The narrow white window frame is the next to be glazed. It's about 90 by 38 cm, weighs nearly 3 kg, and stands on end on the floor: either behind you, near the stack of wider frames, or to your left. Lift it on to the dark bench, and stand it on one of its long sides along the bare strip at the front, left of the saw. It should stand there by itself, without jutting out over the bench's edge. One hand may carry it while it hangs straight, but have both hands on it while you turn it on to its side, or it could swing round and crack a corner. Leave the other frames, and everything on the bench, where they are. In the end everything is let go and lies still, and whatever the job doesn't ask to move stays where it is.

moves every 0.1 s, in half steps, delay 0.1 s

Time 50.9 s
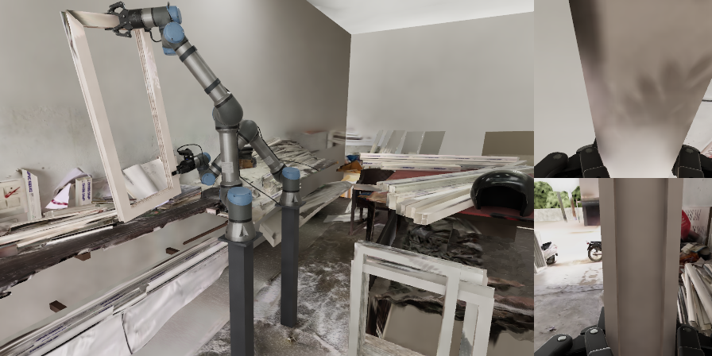C512 R362583665452517414413502549047 L321406606400509501509599514051

R513490530509502496490 L487508482508500497490
R512490529508502497490 L491508484506500498490
R511492524506500498490 L491506484506500498490
R511492524505500496490 L492508486506500498490
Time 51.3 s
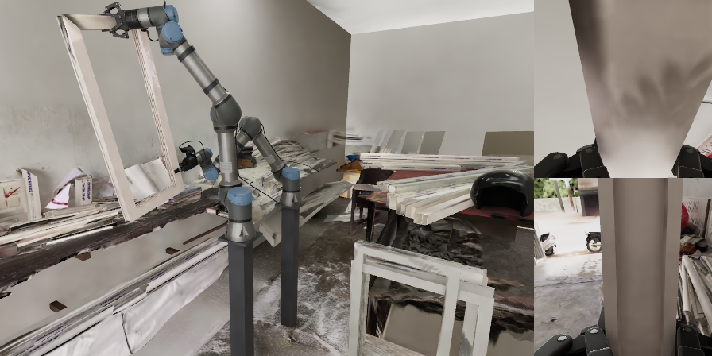C512 R364582670452522415413502549047 L318408603401512501512597519051

R512490526508500497490 L489508486506500498490
R514488529509500496490 L488510484506500498490
R512488529508500497490 L488512484508500497490
R512488529506500495490 L488512481508500497490
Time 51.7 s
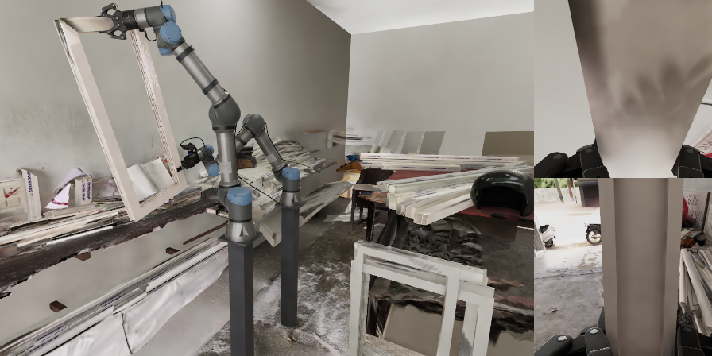C512 R366580675453527416413502549047 L316410600401514502514596523051

R511490524505502496490 L491510484506500498490
R511490524506502495490 L489512486505500496490
R511488524508500497490 L489512486505500496490
R510486530508500497490 L488514484506500495490
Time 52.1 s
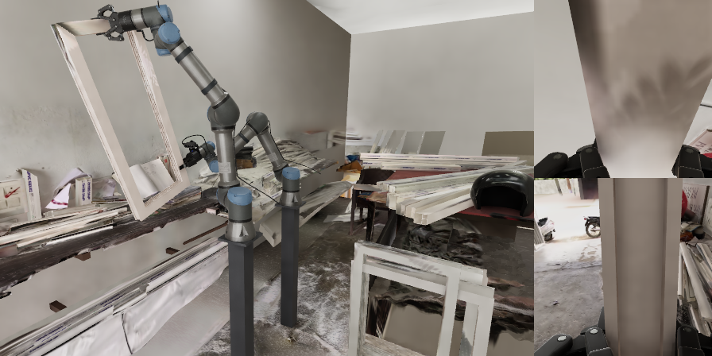C512 R369578679454532417413502550047 L314413598401517503517595527051

R512484529508500497490 L488514484508500497490
R512486529508500497490 L487516482508498497490
R510488523506500498490 L490510487506498498490
R510486523506500498490 L490512487506500498490
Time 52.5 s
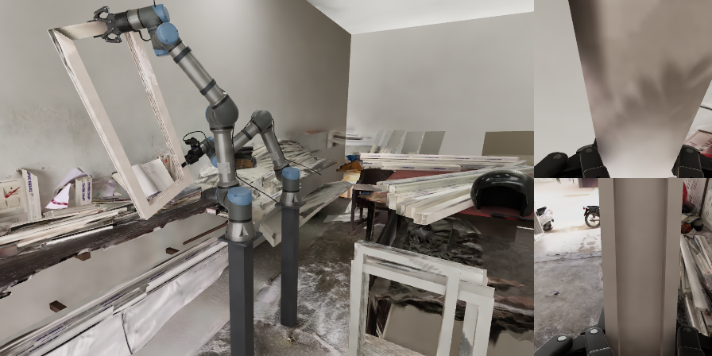C512 R371575685454537419413502550047 L312416595402519503519593531051

R511486522506500495490 L489514486508500497490
R512484529506500495490 L487518482508500497490
R510484527508502497490 L488518484508500497490
R512482529508502497490 L487520482508500497490
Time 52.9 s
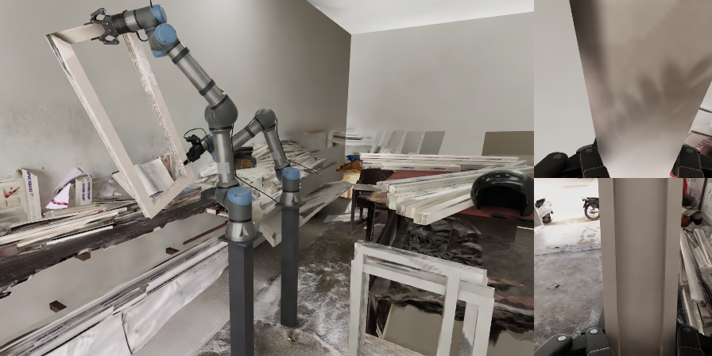C512 R373573689456541420413502550047 L310419593402521505521591536051

R508486521506500498490 L490512487
R508486521505500496490 L492512489505500496490
R508486521508500497490 L489518486505500496490
R510482527509502496490 L487524482509500496490
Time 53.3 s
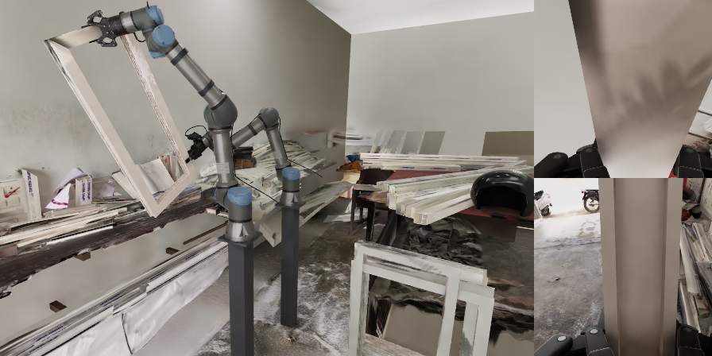C512 R375571692456545422413502550047 L308423590403524506524589539051

R509480528508500497490 L488522484508500497490
R509478528508500497490 L490518483508500497490
R504484519 L493510488
R504486519506502498490 L490516487506500498490
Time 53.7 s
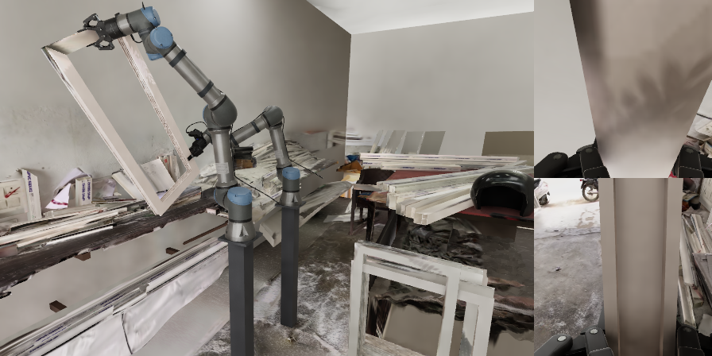C512 R377568697458550425413502550047 L306427588404526507526586543051

R504486519506500498490 L490520487506498498490
R509482526508500497490 L488526484508498497490
R508480524508500497490 L491522484508500497490
R508478524508500497490 L489520486508500497490
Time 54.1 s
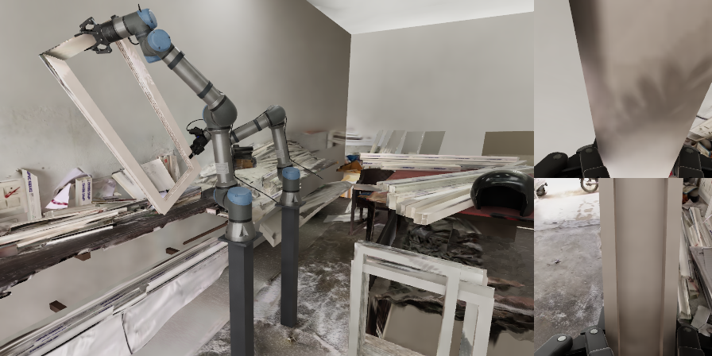C512 R378566701459554427414502550047 L304431586404528508528584547051

R503484518506500498490 L492516489
R503486518506502498490 L492518489505500496490
R505486516506502498490 L492522489505500496490
R507482522508502497490 L490526487508500497490
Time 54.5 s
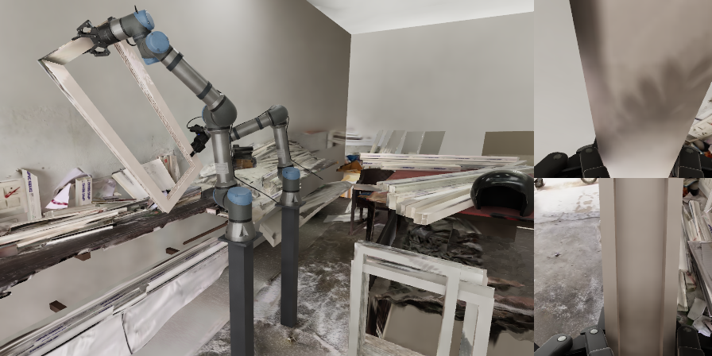C512 R379563704460558429414502551047 L302435584405530509530581550051

R505482524508500497490 L488530487508500497490
R506480521508500497490 L490522487508500497490
R503482518506500498490 L493518490
R505484516506500498490 L492522489506500498490
